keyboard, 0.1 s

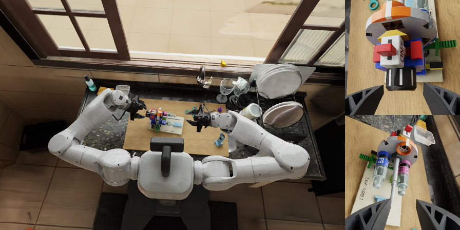R 106 996 516, -71 58 39, 11 -46 88, 28. L -160 1055 577, 52 85 14, -17 26 -95, 54. Camera 1209, 1 88 47, 100 -1 0

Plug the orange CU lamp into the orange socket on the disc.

R> x1 L> a4 f1 q1
